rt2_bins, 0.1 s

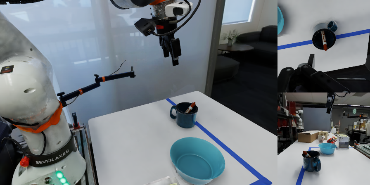R 470 99 332, 22 7 -97, 19 98 11, 89. Camera 119 -426 515, 32 83 -46, 92 -39 -6

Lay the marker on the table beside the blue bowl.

0 135 127 120 126 128 130 114
